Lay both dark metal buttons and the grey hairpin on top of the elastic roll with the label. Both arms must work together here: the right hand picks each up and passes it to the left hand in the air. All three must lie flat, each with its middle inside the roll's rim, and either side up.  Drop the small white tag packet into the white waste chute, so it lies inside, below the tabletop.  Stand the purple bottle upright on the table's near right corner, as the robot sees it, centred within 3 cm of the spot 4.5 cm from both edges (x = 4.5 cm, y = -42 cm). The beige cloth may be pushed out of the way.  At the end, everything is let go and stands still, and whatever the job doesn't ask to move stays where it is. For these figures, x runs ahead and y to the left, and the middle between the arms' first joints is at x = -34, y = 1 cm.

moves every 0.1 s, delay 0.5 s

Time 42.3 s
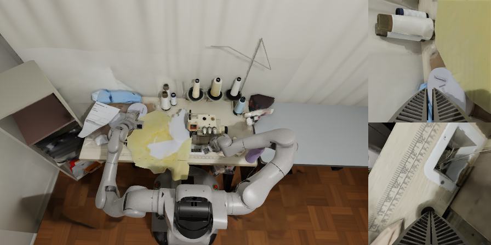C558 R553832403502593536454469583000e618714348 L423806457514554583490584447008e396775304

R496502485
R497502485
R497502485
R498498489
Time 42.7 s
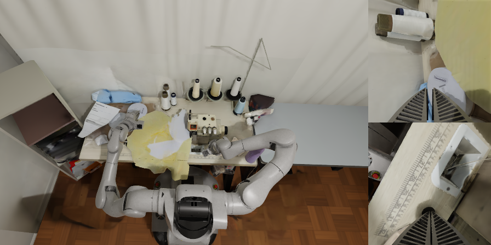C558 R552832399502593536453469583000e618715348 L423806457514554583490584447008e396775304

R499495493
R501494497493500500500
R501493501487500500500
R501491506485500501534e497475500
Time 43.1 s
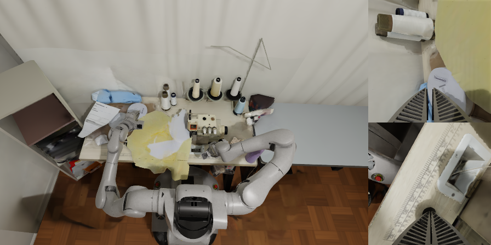C558 R550832395502593536454469583000e618716348 L423806457514554583490584447008e396775304

R500491506484500501534e494482502
R499491507485500500521
R499492506485500500500
R498495502490500501500
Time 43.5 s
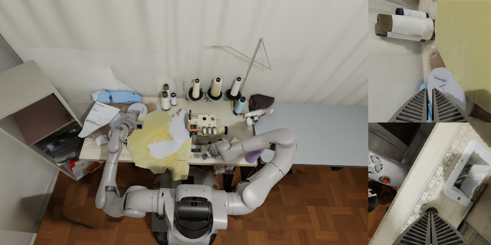C558 R550832392502597526454478586000e617713348 L423806457514554583490584447008e396775304

R497498501497499501500
R497500498
R498499498
R498499499
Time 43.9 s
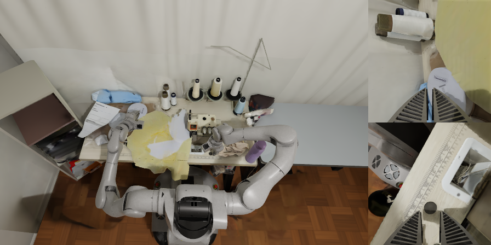C558 R552829393502600504455498589032e615708349 L423806457514554583490584447008e396775304

R498499499
hold
hold
hold
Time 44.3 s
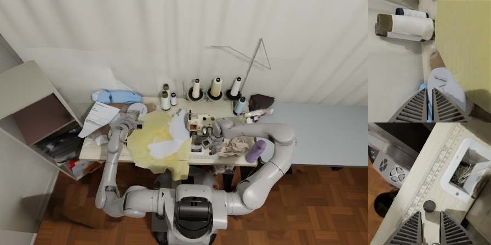C558 R552829394501600501454500589032e614708350 L423806457514554583490584447008e396775304

hold
R500504499
R500507499
R500507498
R501507499
R502508500
R503506500
R503505500
R502505501
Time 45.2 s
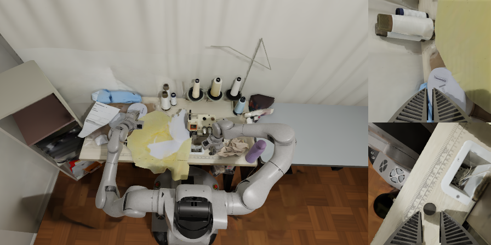C558 R551830393500600501454499589032e614709351 L423806457514554583490584447008e396775304

R502505501
R503504500
R503504500
R502504501
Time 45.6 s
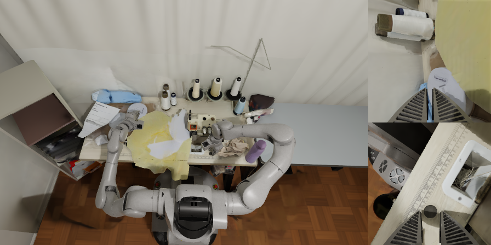C558 R550831393500600501454500589032e614709351 L423806457514554583490584447008e396775304

R502504500
R502504501
R503503501
R503502501
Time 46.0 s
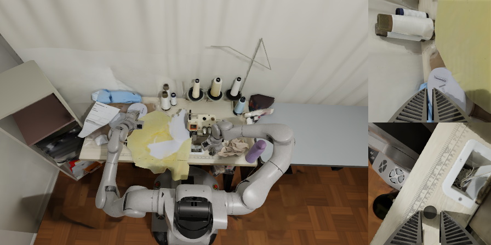C558 R550832393500600501454499589032e614710351 L423806457514554583490584447008e396775304

R503502501500501499495
R502502501500501500495
R502502500500501500495
R502501500500500500495
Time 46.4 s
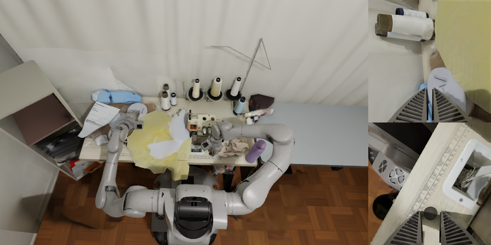C558 R550833393500600500453500589032e614710351 L423806457514554583490584447008e396775304

R502501500500500500495
R501501500500500500495
R501501500500500499495
R501501500500500499495
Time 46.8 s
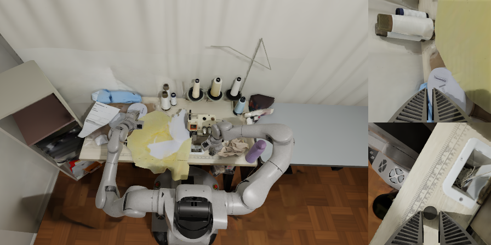C558 R551833393500600501454500589028e614710351 L423806457514554583490584447008e396775304

R501501500500500500495
R501501500500500500495
R501501500500500500508
hold
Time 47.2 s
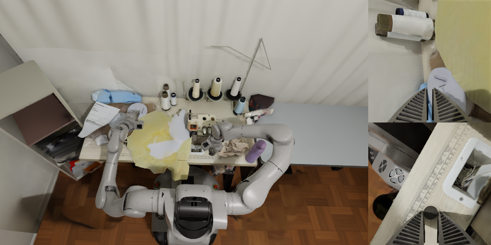C558 R551833393500600500454500589023e614711351 L423806457514554583490584447008e396775304

hold
hold
hold
hold
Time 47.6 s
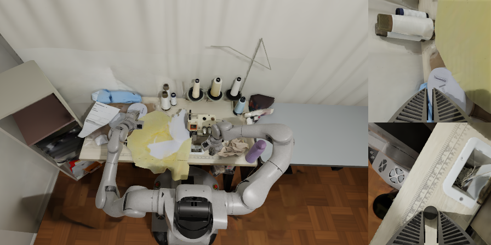C558 R551833393501600501454500589022e614710351 L423806457514554583490584447008e396775304

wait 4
R501499500 L506498495500501500508
R501497500 L512497491501503499508
R501493500 L521496485501505499505
R500490500 L527496480502507499500
R500488500 L531496478502508499500
R500488500 L530498477502508499500
R498488500 L530496478502508499500
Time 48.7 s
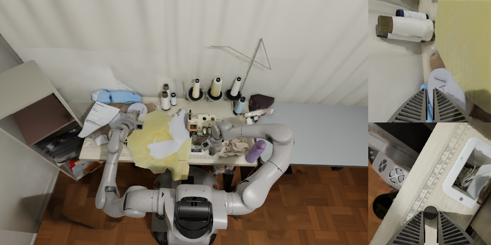C558 R551833393501600501454500589022e614710351 L424805456515554583490584447013e396775303

R497488499 L530497477502508499500
R497487499 L530496477502508499500
R497487499 L530496477502508499500
R496488498499501502500 L530495478502508499500
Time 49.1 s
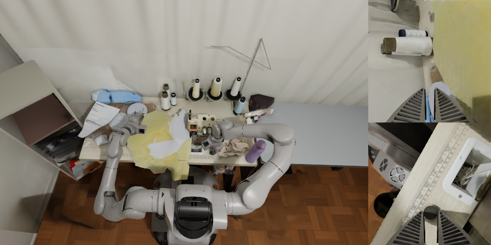C558 R552830393501600501454500589022e614709351 L434802447524551583486586451015e396775296

R495488498498501503500 L530496478502508499500
R495488498498500503500 L530495478502508499500
R495488499 L530495477502508498500
R494489498499501503500 L529495477502508498500
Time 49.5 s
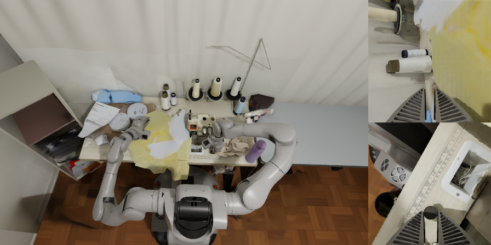C558 R551826393501600501454500589022e615707350 L445800438533548581482587455015e396775289

R494489497499501503500e505501495 L529496477502508499500
R494489496498500503500 L529495478502508499500
R494489497498500503500 L530495478502507499500
R494489498499500503500 L529495478502507499500
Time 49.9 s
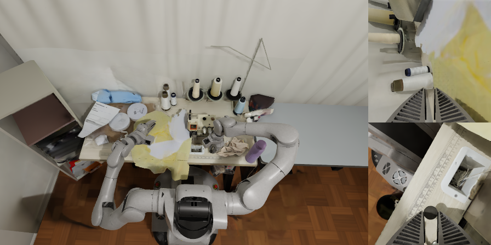C558 R550822392499600499454500589022e616706348 L456798430543546578479589460015e396775283

R494488498499501503500 L530496477503508499500
R494488497499501503500 L529497478503508499500
R494489497498500503500 L529497478502508499500
R494489497498500503500 L529498478502508498500
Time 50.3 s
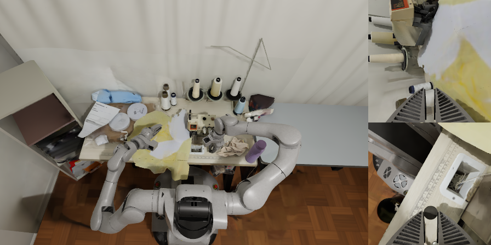C558 R548819391495600497455500589022e617706347 L466796422550543575476590464015e396775279

R494488498499500503500 L530499478502508498500
R494488497499500503500 L530500478501507498500
R494488497499500503500 L530499478501507498500
R494488497498500503500e501492497 L530500478502508498500
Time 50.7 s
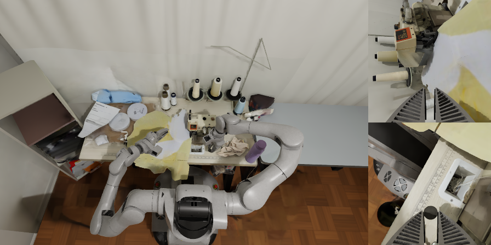C558 R547816391492600496455500590022e618705346 L477794413558540571474592470015e397774275

R494488497498500503500e500491497 L530501478502508498500
R495488499499500503500 L530501479502508498500
R495489498 L530501479502507498500
R495489497499501503500 L529501479502507498500
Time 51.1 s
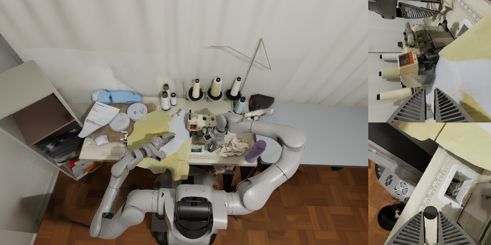C558 R545812390489599494456500590022e619705345 L488793404566537565474593474015e397774273

R494489497498501503500 L530501478502508497500
R494488497498500503500 L529501479502508498500
R494488498499500503500 L528502480502507498500
R494488497499500503500e501491496 L529502480502507498500
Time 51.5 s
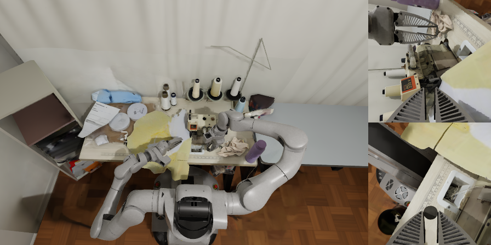C558 R543809389485599493456500590022e620703343 L500794396574533559474594479015e398775272

R494488497499500503500e500490496 L529500480502508498500
R496491500 L518499489502505499500
R496492500500500502500 L516501496501503499500
R496493498 L519504498501503499500
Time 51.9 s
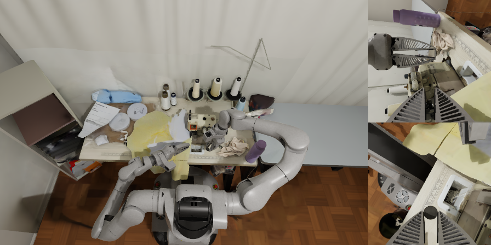C558 R542805388482598491456500590022e620702342 L511794387581530551475595484015e399776272

R496493498499501502500 L517503500
R497495498 L513502504
R498496499e498491499 L510502507
R498496500e497490499 L508503508
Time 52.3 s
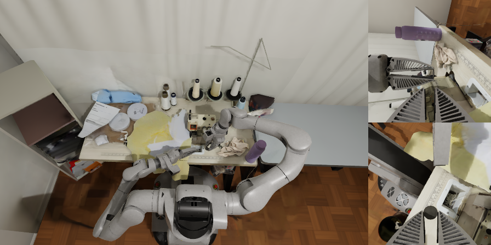C558 R540802387479597490456500590022e621700341 L521795380586527544476596487015e401778274

R498496502 L506503507
R498497500 L505502505
R499498499 L504503505
L504503505
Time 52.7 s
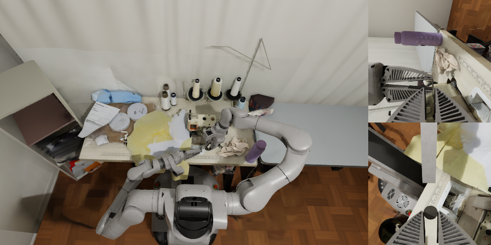C558 R540801387478597489458500591022e621700341 L527796379587526543477597489015e402781277

L505503505
Re497492500 L505502505
Re497492500 L502502504
R499499502 L500501503
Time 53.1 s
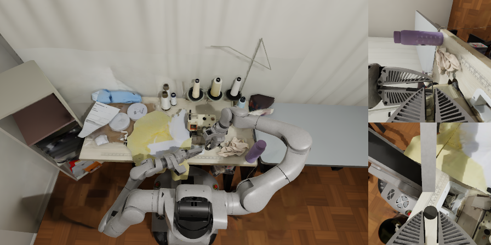C558 R540800387478597490457500590022e620698341 L530797381587526543477597489015e404783279

hold
hold
hold
hold
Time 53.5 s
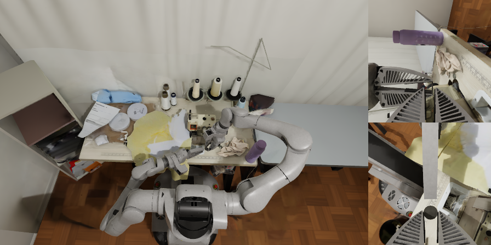C558 R540800387477597489457500591022e620697340 L532798382587526543477597489015e405784281

hold
L504503502
L507504504
L506502505
L503501504
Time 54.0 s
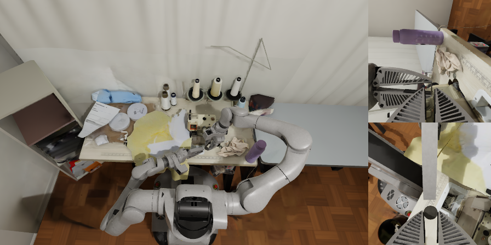C558 R539800387477597490457500590022e620696340 L531798382587526543477597489015e405784281

L503501503
L504502503
L505502504
L505502504
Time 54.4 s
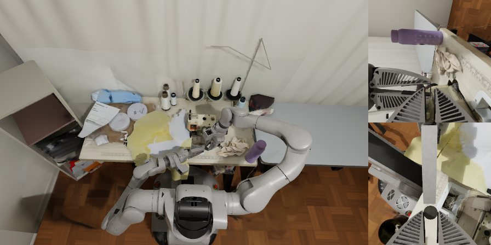C558 R539800387477597489457500590022e620696340 L533799383587526543477597489015e406785282

L504501504
L501501503500500500495
L500500501500500500495
L500500500500500500495
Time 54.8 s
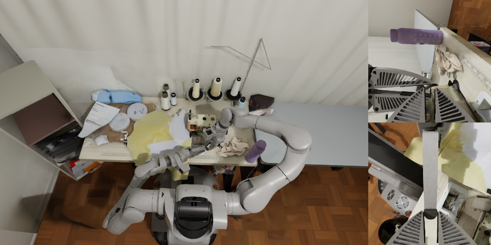C558 R539800387477597489457500590022e620696340 L535799384586526543477597489015e407786284

L500500500500500500495
L500500500500500500495
hold
hold
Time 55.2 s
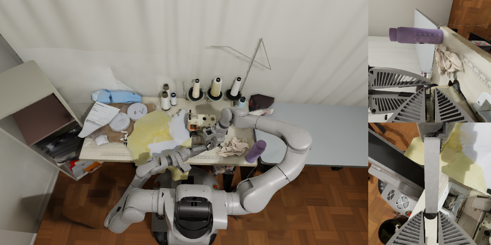C558 R539800387477597489457500590022e620696340 L536800385586526543477597489011e408787285

hold
hold
hold
hold
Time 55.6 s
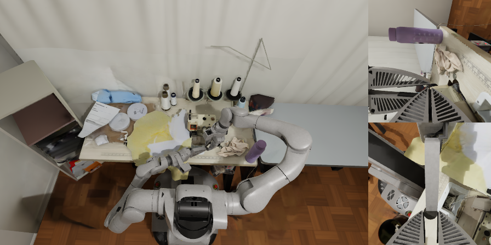C558 R539800387477597489457500590022e620696340 L536800385586526543476597489001e408787285

hold
R501500500500500500514
R501500500500500500511
R500499500500500500506
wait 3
L494498496
L487496493
R503501502 L479494488
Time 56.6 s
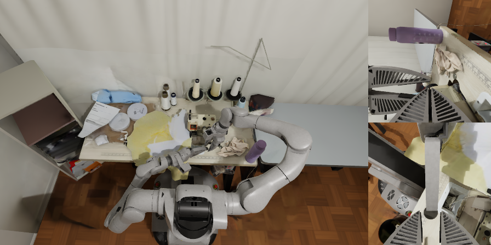C558 R539800387477597489457500590032e620696340 L536800385586526543476597489001e408787284

R506502503 L474494486
R510503505501499499500 L472497493499498501500
R513504506 L472500502498495502500
R513503507503499498495 L472500509497493502500
R514503507505499498495e505494491 L471500514497493502500
R514501507506499498495 L471500516498493503500
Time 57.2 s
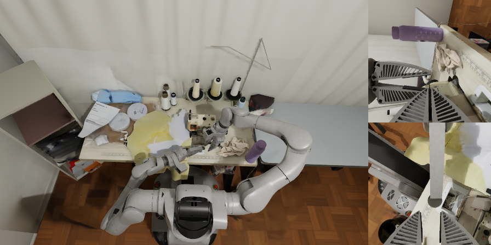C558 R540800387477597489457500590032e620696340 L529798384586525544477597489001e405784281

R513499508507498498495 L470500517498492503500
R513499508507498497495 L471500517498492502500
R514500507507498497495 L471500517497492502500
R514500508507499497495 L470500517497492502500
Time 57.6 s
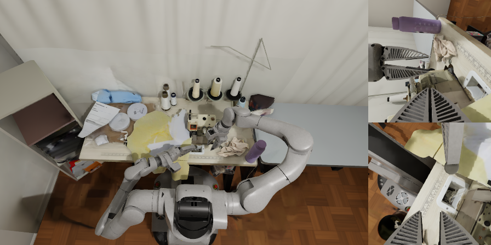C558 R544801389479597491456499590029e621696339 L517796387582528550476596485001e401779275

R514500507507499498495 L470499518498492502500
R514500508507499497495 L471500518498492502500
R513500508506499497495 L471500518498492502500
R513501508506499497495 L471500519498492502500
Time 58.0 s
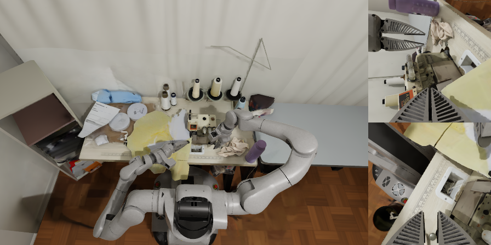C558 R550802391483599499454493588022e623694334 L505796395575532558474595480001e400777273

R513503507507499498495 L471501520498492502500
R513503507507498498495 L471502521498492502500
R512503508507498497495 L470502521498492502500
R510504508505499498495 L470503521498493502500
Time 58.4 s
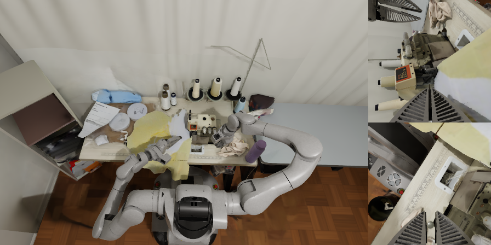C558 R555802393487599507451487586014e626694330 L493796403567536565474593475001e399776273

R510505507503500499500 L471504522498494501500
R511506507502500499500 L471505522498494501500
R510507507502500499500 L471505522498494501500
R509508507502499499508e506513496 L471505523498494501500
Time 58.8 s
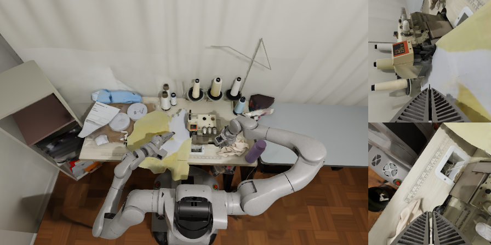C558 R560803396490598515449482584003e628695326 L482797411558540571475592469001e399776274

R509509507502499500500e506516495 L471506523498494501500
R508512504502500500500 L472507523498494501500
R508512504 L473508523498494501500
R507512505501500499500 L472507523498494501500
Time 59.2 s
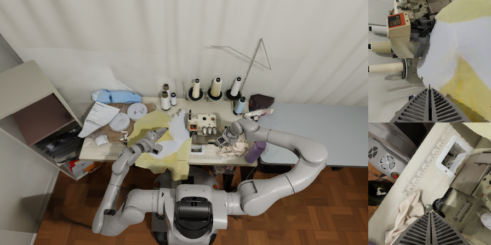C558 R565805398492598519448480583000e629696324 L471799420551543575476590465001e398776278

R509513506502500499500 L471507523498494501500
R508514505e504515497 L471508523498494501500
R507512505501499499500e504517497 L471508523498493501500
R506514504501500500500 L471508524498493502500
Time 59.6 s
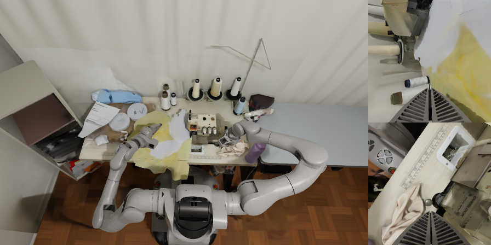C558 R568809400493597522447478582000e631700323 L459802430543545578479589460001e397776284

R505514504501500500500 L472507524499494502500
R504514505 L471506523499494501500
R503515504 L471506523498494501500
R501515504 L471506524498494501500
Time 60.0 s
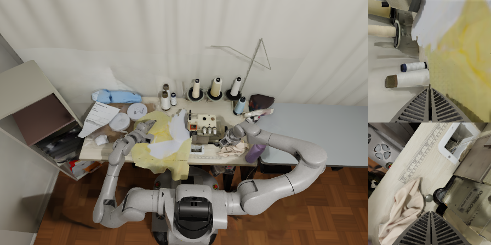C558 R571813403494597524446477581000e632703323 L450804438537547580481588456001e396776289

R499514505 L470506524499493501500
R498514506 L470506524499493501500
R498515505e497509508 L471506524498494501500
R497515504e497510508 L471505524498494502500
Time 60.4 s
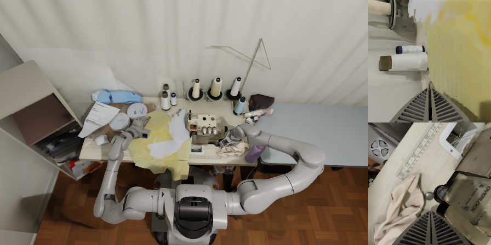C558 R573818405494597525447476581000e632706323 L440808447530550581484587453001e396776295

R498516503 L470505524499493502500
R500511503 L481502515499496501500
R501505502 L486504513500498500500
R501501502 L487509513500498500500
